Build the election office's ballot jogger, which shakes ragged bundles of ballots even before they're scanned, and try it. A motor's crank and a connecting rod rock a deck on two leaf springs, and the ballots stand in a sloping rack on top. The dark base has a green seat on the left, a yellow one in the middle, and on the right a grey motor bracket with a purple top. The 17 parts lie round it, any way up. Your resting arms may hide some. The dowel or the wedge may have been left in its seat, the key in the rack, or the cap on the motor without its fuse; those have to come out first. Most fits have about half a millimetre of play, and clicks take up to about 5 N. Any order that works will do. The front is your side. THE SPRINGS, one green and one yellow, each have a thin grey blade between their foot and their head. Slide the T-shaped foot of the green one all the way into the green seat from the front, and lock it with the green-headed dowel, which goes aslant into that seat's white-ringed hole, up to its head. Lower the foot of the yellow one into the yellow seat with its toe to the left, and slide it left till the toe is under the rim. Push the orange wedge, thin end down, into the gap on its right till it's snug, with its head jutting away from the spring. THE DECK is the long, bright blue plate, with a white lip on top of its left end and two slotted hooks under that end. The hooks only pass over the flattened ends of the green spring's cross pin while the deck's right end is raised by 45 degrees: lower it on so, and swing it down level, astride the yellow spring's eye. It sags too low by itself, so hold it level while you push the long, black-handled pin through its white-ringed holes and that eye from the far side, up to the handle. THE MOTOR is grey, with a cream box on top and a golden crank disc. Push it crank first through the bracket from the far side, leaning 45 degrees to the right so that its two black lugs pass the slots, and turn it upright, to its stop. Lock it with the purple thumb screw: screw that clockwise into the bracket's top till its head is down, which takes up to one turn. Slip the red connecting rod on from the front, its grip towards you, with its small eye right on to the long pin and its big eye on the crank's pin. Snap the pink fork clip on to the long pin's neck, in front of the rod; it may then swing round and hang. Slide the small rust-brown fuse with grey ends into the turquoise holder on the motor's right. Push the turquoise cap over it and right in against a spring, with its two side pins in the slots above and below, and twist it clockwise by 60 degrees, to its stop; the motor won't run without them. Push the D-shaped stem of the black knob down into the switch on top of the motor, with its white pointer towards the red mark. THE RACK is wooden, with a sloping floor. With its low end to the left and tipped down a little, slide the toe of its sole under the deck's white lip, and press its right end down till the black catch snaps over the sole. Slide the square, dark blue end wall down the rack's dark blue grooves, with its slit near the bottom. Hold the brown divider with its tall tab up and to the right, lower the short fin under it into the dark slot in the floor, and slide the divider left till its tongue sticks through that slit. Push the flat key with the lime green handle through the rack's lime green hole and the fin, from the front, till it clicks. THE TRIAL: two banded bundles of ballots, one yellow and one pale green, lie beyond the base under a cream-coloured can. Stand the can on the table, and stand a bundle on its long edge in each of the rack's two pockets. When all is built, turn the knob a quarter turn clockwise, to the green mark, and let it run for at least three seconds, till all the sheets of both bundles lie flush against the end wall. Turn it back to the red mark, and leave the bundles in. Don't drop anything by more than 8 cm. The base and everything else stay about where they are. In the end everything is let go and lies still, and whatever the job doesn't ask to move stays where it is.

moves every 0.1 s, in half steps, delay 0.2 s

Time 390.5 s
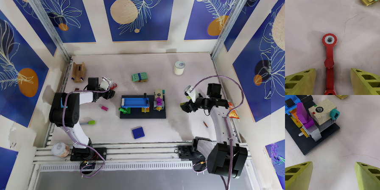C560 R554702355446569548566500575058 L439731394537572558585498448049

L501500527506496501500
L498498523506496501500
L498498519505496503500
L496494518505494503500
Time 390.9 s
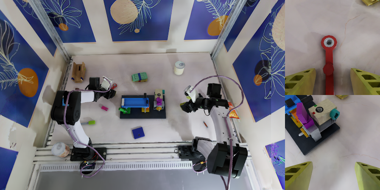C560 R554702355446569548566500575058 L440732396538572558585498448049

L496492518506494501500
L494492517506494501500
L492492516506496501500
L493492514505496503500
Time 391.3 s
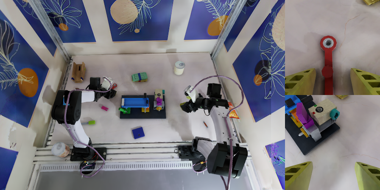C560 R554702355446569548566500575058 L441733396538572558585498448049

L495494511
L497498505
hold
hold
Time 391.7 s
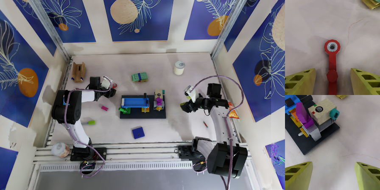C560 R554702355446570548566499575058 L440732398536571560586500449049

hold
hold
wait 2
L501502498500500500460
L499502497500500500460
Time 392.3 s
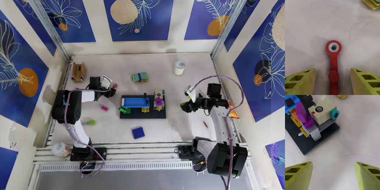C560 R554702355447570548566499575058 L440732398535571561586500450049

L499502497500500500470
L499502497498500499487
L499502497498500499487
L499502497498500499487
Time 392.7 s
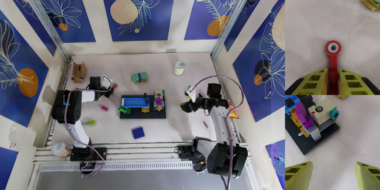C560 R554702355447570548566499575058 L440732399536571561586500449013

hold
hold
hold
hold
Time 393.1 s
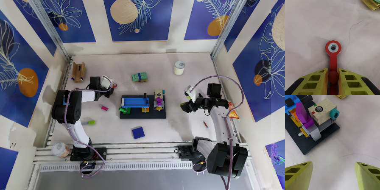C560 R554702355447570548566499575058 L440732398536571561586500449013

hold
hold
R494498504488508501460 L499498493496500500490
R489496508479516503460 L499494488493502501490
R483490516474522503460 L501474485496506505490
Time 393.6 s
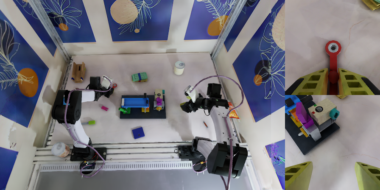C560 R554702355447570548567500575049 L440732398536571561586500450013

R478474527477522502480 L501454479498508508490
R477464534481524502494 L508432464510518516490
R478462536481524502500 L513414458522528524490
R465458541474528503500 L520412448528534529490
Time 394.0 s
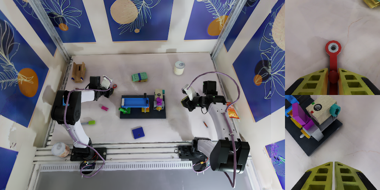C560 R551704356449575542571510569000 L440730397535573559586500449013

R452452550468530502500 L522430431528536533490
R457456544475528501500 L514458438519530529490
R459456545476530500500 L511466439518528528490
R458456542474534499500 L510464441519528529490
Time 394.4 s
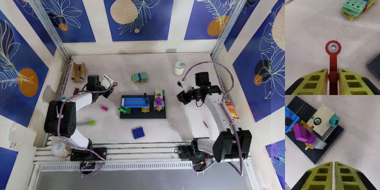C560 R544699362452580535577520561000 L444717391537568563577515438013

R456454546477530498500 L511466439518526526490
R450458549479532497500 L514458438520526527490
R448464548479534497500 L513458440520526527490
R449468547482534496500 L510464441518524526490
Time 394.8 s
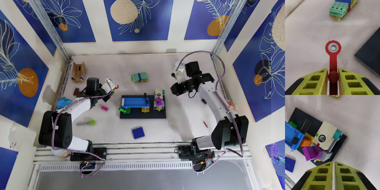C560 R536694368456584530583526549000 L446711383539566564567528431013

R443482546484536497500 L510464438520524527490
R437494543486538496500 L509466435521524530490
R438500541488536497500 L508470437519522529490
R435508540489538495500 L507466439520522527490
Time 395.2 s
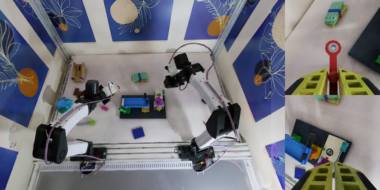C560 R527691375461588527589529535000 L449704375540563567555542428013

R435514540489540495500 L506468441520522527490
R434514537492538494500 L504472440519520529490
R431518538495536496500 L505468443522520528490
R428520539497534496500 L503466446524518529490
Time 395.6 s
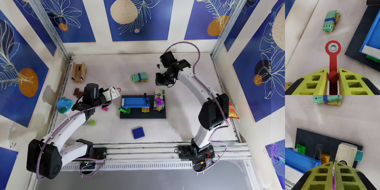C560 R516695379467591525594529520000 L452696367542559569542555427013

R427520543499532497500 L503464448525516527490
R428530545504526500500 L504472460524512525490
R433540543508520502500 L503478470524508520490
R441540541510516502500 L502484481521504517490
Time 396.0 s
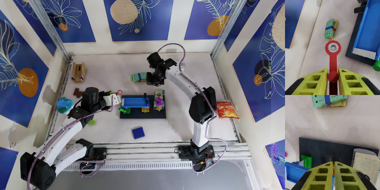C560 R504700383472593523596527506000 L456689359544555571528567431013

R452548539514510504500 L503484484521504517490
R464560534514506504500 L505478485524504516490
R474556527514502504500 L503478488523504513490
R486558515508502502500 L525478485532508513490
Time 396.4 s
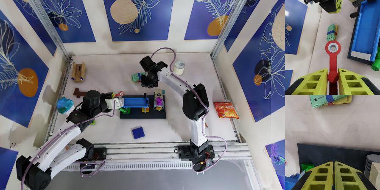C560 R498709385474594523596526501000 L459686356545552573520574435013

R491552509505502498500 L548478483541512513490
R493538510 L548476487540510510490
R490522513505502498500 L550470493543508507490
R486510515507502499500 L555468497546506506490
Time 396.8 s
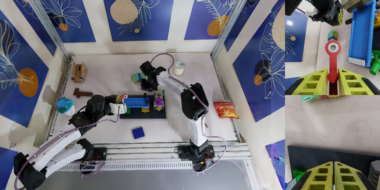C560 R499718384475594522597525500000 L465686351548548573509580441013

R485506517508502502500 L559476493544508505490
R487504518508502502500 L561478489544510505490
R487504518508502502500 L560472491546508502490
R488506516507502499500 L563466488545508499490
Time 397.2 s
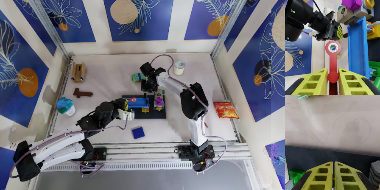C560 R499720384475595522597525500000 L476688347553541574498588453013

R489506515507502499500 L567468485544508496490
R491502509 L568468483545508495490
R492496507 L566468483545508495490
R497494505 L568468479543508494490
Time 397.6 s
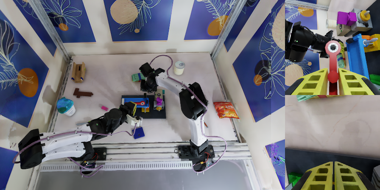C560 R498721385476594523597525500000 L489690343559533574489594468013

R498494504 L568466479542508491490
R499496502 L569468475541508488490
R500496500 L544462486533504487490
R500496500 L537474487527502484490
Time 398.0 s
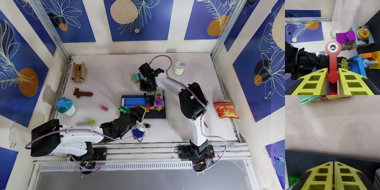C560 R497721386476594525597525500000 L502693338565524572482597483013

R500496500 L537484487525502481490
R500496500 L542504482523504484490
R500496500 L527524486517502488490
R500496500 L510524494513500486490
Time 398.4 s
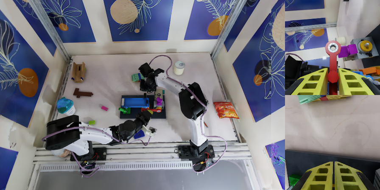C560 R497721386476594525597525500000 L510697334569518570481598494013

R500496500 L499532497510498485490
R500496500 L496522498509498486490
L492518503507498490490
R500496500 L490506506507498490490
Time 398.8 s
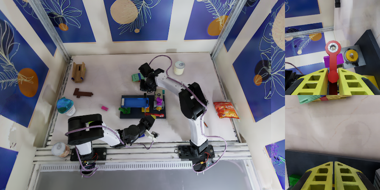C560 R497721386476594525597525500000 L514709333571518568479598496013

L489510508505498494490
L489516508505498498490
L489510508
L490502513505498498490
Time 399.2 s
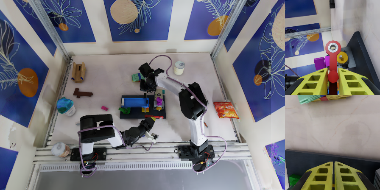C560 R497721386476594525597525500000 L513716333571518568479598496013

L489498515505498498490
L490496515505498498490
L491500514504498500490
L493498510
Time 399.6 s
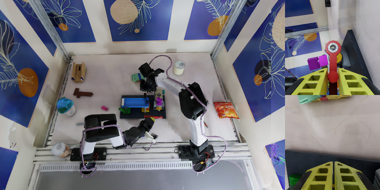C560 R497721386476594525597525500000 L513719334570519569477597496013

L494494513
L493492514505498498490
L494490513
L497486507506498496490
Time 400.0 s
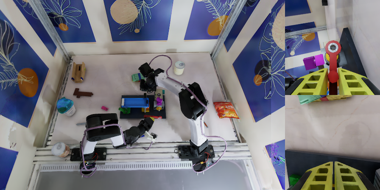C560 R497721386476594525597525500000 L512721336569521569475597495013

L498484504504500495490
L498484504504500495490
L498482504504500495490
L498482504504500495490
L498484504504500495490
L498484504
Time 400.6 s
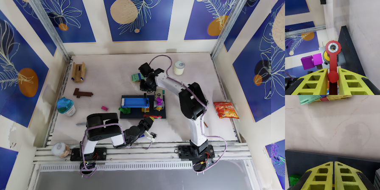C560 R497721386476594525597525500000 L512722336568521570475597495013

L498488504
L497492501
L498496499
hold
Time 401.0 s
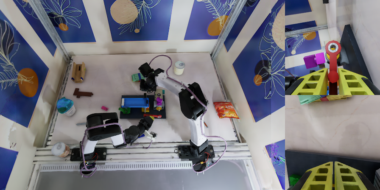C560 R497721386476594525597525500000 L512720337569519570476597497013

hold
hold
hold
hold
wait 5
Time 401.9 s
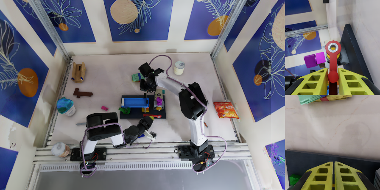C560 R497721386476594525597525500000 L511720337569519570476597497013

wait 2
R498498499
R497498496
R498498495
R498498490
R498498486
R498498481
R500500478
R502504477
R504512478
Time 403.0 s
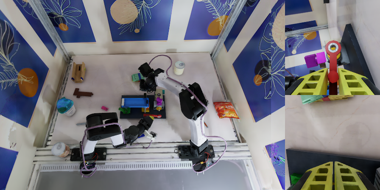C560 R497720385475593526597525501000 L511720337569519570476597497013

R505516480
R505514485
R503512488
R502510490
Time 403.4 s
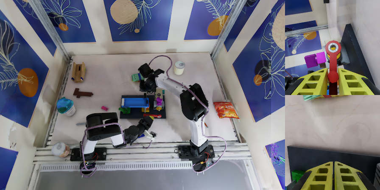C560 R497719383475594525597525501000 L511720337569519570476597497013

R504510491
R504510491
R500506496
R499506497
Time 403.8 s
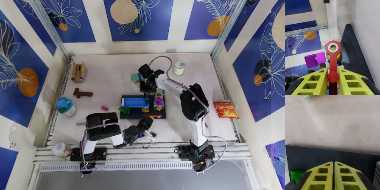C560 R497720382476594525597525501000 L511720337569519570476597497013

R499506497
R499504497
R499504497
R499504497
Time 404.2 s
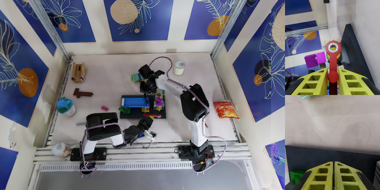C560 R497720382476594526597525500000 L511720337569519570476597497013

R499504497
R501504498
R501504498
R501504498
R501504498
R501504498 L502500501
L504498502502504501490
R501504498 L504498506
L505498509
L503498508
L505498504
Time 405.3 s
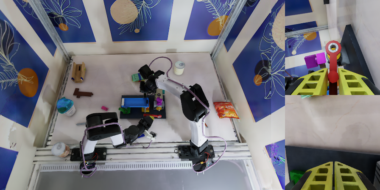C560 R497720382476593526597525500000 L511720337569519570476597497013

L506498501
L504498502
L504498502
L504498502
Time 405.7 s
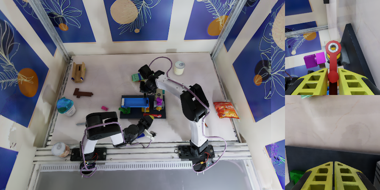C560 R497720382476593526597525500000 L511720338570519569476597497013

L504498502
L504498502
L504498502
L504498502
L504498502
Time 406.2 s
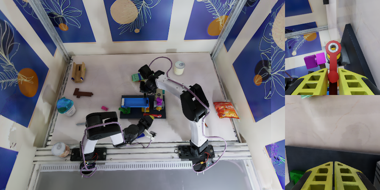C560 R497720382476593526597525500000 L511720338570519569476597498013

L504498502
L504498502
L504498502
hold
L501500503
L500500504
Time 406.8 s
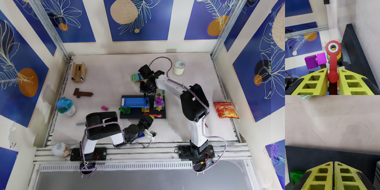C560 R497720382476593526597525500000 L512720338570519569476597498013

L501500507
L501500507
L500502504
L501504503
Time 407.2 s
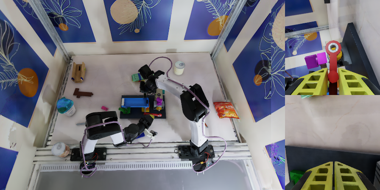C560 R497720382476593526597525500000 L512719339570518569476597498013

L501504503
L501504503
L500504504
L500506504
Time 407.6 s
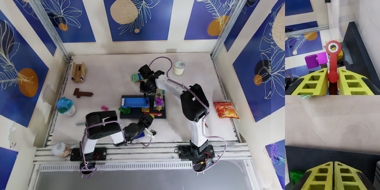C560 R497720382476593526597525500000 L512719340570518569477597498013

L500506504
L500506504
L501506507
L500506509
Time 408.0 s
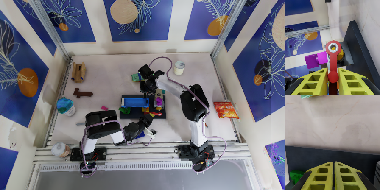C560 R497720382476593526597525500000 L512719340570518569477597498013

L501506512
L501506512
L501506512
L501504512
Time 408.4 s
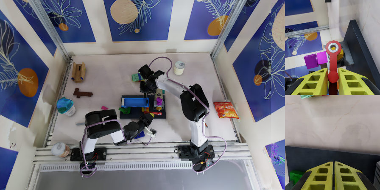C560 R497720382476593526597525500000 L512719341571518569477597498013

L499504511
L500504509
L500504504
L500504504
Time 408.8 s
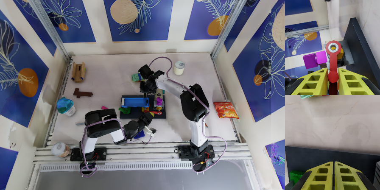C560 R497720382476593526597525500000 L512719342571518569477597498013

L500504504
L500504504
L501504503
L501504503
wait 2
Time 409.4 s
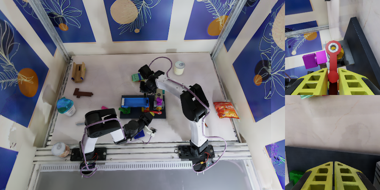C560 R497720382476593526597525500000 L512719343570518569477597498013

hold
hold
hold
hold
